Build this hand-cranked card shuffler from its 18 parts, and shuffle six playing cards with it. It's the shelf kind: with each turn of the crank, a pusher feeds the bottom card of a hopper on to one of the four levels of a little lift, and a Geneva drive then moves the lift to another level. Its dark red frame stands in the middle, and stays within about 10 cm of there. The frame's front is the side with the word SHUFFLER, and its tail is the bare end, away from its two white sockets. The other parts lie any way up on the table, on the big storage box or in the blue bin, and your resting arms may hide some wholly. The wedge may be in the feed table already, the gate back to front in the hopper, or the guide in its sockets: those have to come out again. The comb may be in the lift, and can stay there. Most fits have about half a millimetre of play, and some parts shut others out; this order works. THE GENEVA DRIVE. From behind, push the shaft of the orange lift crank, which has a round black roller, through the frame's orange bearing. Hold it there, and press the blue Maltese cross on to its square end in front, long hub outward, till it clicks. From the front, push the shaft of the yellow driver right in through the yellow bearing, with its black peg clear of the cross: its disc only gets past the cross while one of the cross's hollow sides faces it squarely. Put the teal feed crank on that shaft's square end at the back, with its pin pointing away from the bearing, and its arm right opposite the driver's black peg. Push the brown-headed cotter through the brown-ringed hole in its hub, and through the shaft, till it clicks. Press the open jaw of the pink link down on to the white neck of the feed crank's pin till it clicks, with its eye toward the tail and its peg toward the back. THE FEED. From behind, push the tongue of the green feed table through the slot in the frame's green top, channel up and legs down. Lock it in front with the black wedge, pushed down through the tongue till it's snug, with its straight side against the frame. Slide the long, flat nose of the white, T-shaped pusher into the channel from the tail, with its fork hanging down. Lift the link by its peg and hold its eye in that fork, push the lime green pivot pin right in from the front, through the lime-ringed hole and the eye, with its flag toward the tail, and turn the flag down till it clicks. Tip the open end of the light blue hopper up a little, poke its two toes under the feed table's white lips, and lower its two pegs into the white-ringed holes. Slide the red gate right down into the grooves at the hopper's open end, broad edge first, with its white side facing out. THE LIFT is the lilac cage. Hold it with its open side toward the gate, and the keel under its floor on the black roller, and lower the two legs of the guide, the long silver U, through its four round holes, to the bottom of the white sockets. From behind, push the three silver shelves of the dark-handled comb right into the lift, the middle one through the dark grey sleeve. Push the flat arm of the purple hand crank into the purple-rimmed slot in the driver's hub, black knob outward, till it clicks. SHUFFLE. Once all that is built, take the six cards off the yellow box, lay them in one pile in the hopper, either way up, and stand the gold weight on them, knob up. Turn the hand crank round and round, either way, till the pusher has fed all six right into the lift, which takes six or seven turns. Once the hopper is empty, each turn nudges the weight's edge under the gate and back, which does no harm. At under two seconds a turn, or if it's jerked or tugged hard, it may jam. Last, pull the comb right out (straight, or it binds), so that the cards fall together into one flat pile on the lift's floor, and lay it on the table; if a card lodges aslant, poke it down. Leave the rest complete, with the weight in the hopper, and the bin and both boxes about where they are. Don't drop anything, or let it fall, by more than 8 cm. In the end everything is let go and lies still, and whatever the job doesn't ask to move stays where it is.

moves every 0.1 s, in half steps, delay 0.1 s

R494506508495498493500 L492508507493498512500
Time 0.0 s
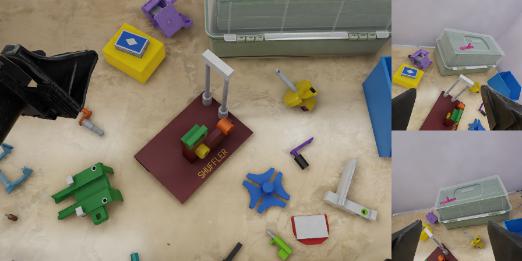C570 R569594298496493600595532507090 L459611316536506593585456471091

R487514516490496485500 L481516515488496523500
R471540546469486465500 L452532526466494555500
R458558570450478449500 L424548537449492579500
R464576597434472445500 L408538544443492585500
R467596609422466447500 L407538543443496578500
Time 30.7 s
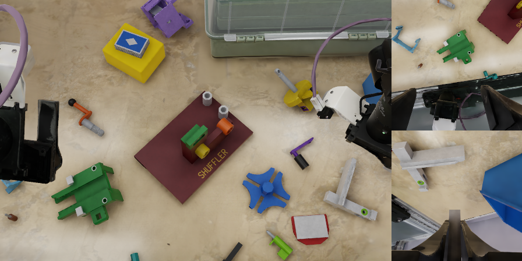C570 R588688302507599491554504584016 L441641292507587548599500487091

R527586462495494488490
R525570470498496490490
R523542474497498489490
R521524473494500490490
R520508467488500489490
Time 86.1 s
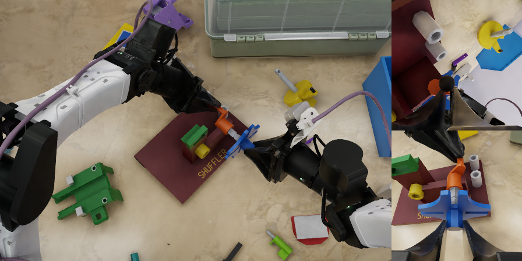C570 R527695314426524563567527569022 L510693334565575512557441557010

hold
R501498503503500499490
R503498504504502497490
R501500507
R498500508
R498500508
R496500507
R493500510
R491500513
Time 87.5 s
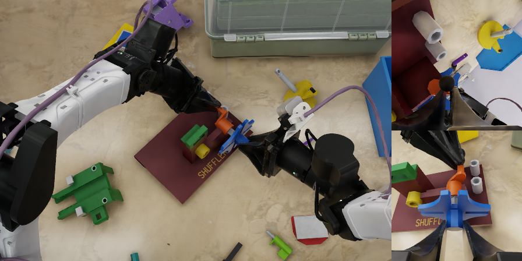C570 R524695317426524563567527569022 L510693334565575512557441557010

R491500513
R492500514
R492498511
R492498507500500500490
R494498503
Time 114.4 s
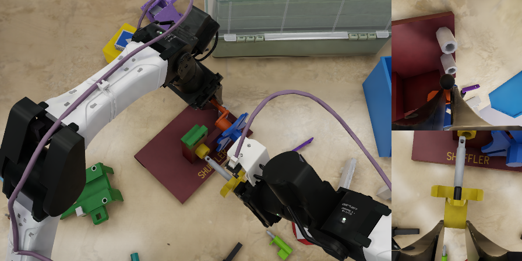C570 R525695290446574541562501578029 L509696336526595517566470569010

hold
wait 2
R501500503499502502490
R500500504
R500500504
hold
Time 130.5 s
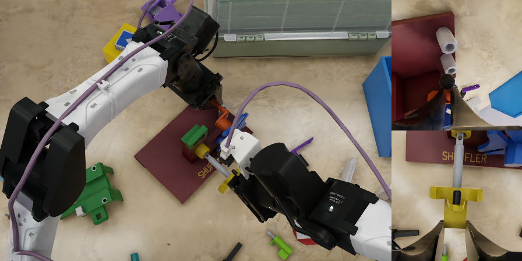C570 R524695291452578540565501576028 L509696336526595517566470569010

R495496502
R496496503
R496496503
R496496503
R495496502
R496496503
R496496503
R496496503
R499498502
R502500501500500500490
R502498501
R502494501502500501490
R502494501
R502492501
R502492501
R499492502
R499494502
R498496504
R498496504
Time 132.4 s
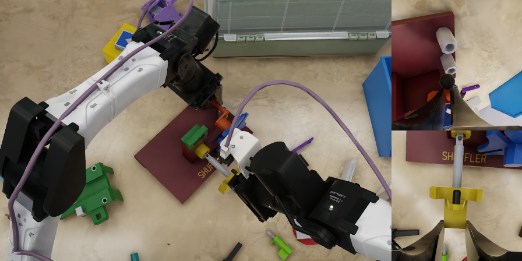C570 R524695291452578540565501576028 L509696336526595517566470569010

R498496504
R498496504
R498496504
R498496504
R498496504
R498496504
R498496504
R496496503
R496496503
R496496503
R498498504
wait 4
R500500500
R500502500
hold
hold
R500502500503502504490
R499502502503502506490
R494504506503502506490
R492506507
R497514501
R499522497494500494490
R496522500494500494490
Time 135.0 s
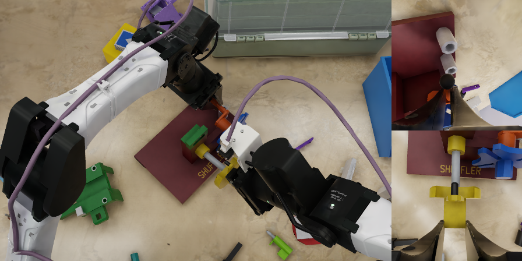C570 R522693295449574544566500575028 L509696336526595517566470569010

R500500500500500500490
R500500500
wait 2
R501500498500500500490
R502502496
R502502496501502503490
R503504495503502504490
R501506494504504505490
R502508492505504507490
R500510491507506508490
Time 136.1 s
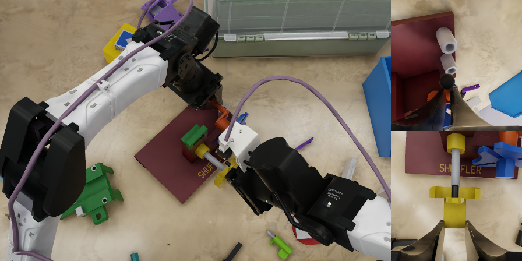C570 R522694295450575544566500575028 L509696336526595517566470568010

R501512489509506509490
R501512489507506508490
R501510489505506507490
R500508491502506505490
R499508493500504504490
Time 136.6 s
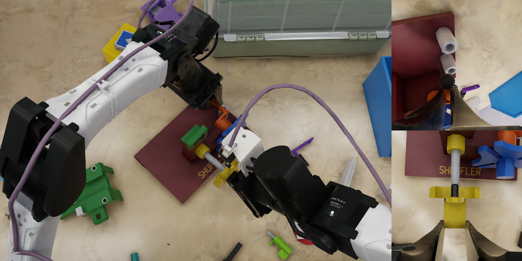C570 R522694295448571547567499574028 L509696336526595517566470568010

R498508495
R499512493
R498512495
R495512497
R490512502
R486512504
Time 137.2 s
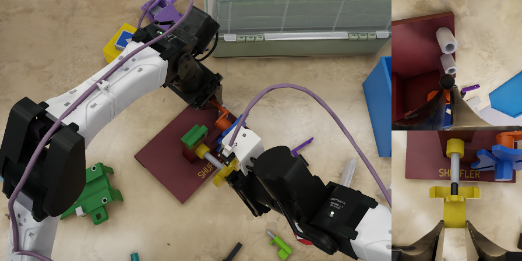C570 R521694295448570549567499574028 L509696336526595517566470568010

R488510505
R486510506
R488508505
R490508502
R488508505
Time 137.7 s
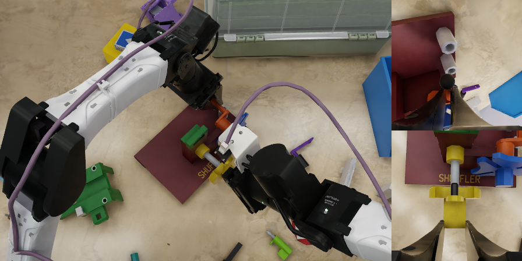C570 R519694297447569549568499574028 L509696336526595517566470568010

R487506507
R487506507
R486506509
R485506510
R486506509
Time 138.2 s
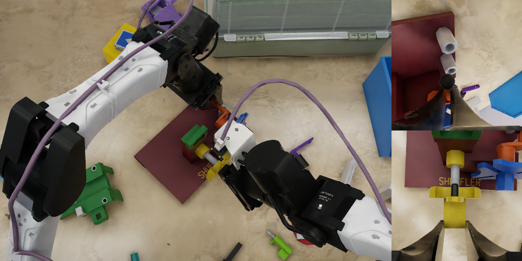C570 R518695298448570549568499573028 L509696336526595517566470568010

R484504509
R483504511
R489504508
R488504510
R487504507
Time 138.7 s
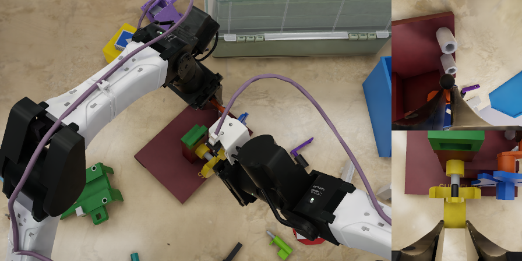C570 R516695300448570549568500573028 L509696336526595517566470568010

R490504506
R487504507
R488504510
R490504506
R490504506
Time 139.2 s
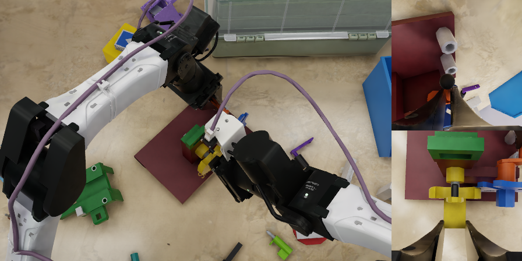C570 R514695302447569549568500573028 L509696336526595517566470568010

R493504505
R493504505
R493504505
R496504503
R497504501
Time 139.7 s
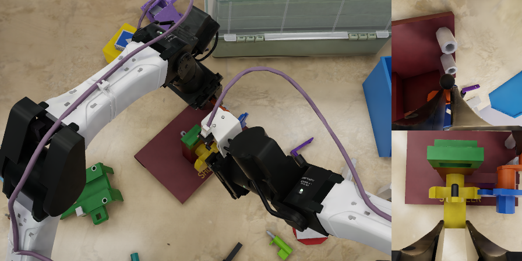C570 R513695303447569549568501573028 L509696336526595517566470568010

R497504501
R497504501
R497504501
R497504501
R497504501
R497504501
R507510495496500495490 L494504494496500503491
R516514488495500493490 L490508490494500506491
R519520485491500491490 L483512484492500507520
R524524481490500488490 L478518477490500510520
R520520484491500491490 L487512486494500508518
R514516487495500493490 L486510484494502508500
R510512490496500495490 L478492477491504509500
R506508492 L471472473491504509500
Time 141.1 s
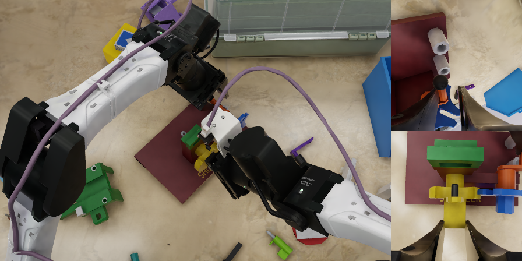C570 R513695303447569549568501573028 L511696338529594519564466569029

R505504496498500499490 L459446471493502510500
R501500498 L445422471493502510500
R496498491482496517490 L418390470498498508500
R487496482463490535490 L393368470504494509500
R488494480451490549490 L356368451504490514520
R487490482446490555490 L336386429503490520520
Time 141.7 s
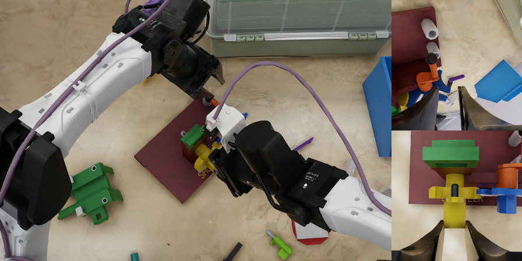C570 R513695303442569543568512572028 L507679340533591527560458569032

R493494487448492554490 L339436385495496527515
R498496492451494553490 L351478359491502534500
R501500494461496543490 L377526330483512541500
R502502496471500532490 L395556315479518543500
R501502494482500520490 L416588308477528547500
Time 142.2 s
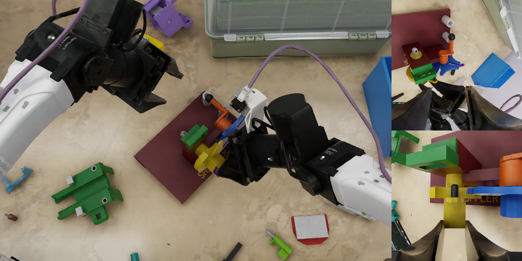C570 R513696304424561524559550563028 L487662326530588537556452568049

R501502494491500513490 L436606301475538548500
R501502494495500509490 L443618309474544549500
R501502494496500507490 L441624321475546550500
R501502494496500507490 L435628334477546551500
R501502494496500507490 L430628342480548550500
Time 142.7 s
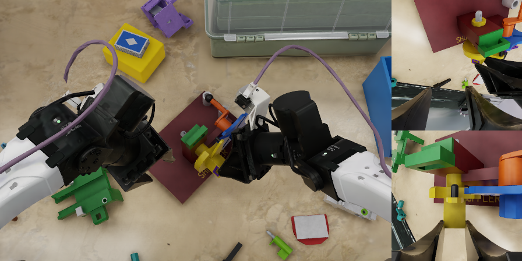C570 R513696304422558521557555561028 L483677294522594524576468557049

R500500496496500507490 L424628353483550550500
R500500496 L417626363485550549500
R500500496 L414610389487542545500
R500502496 L415594414489534542500
R500502496 L422566447492524536500
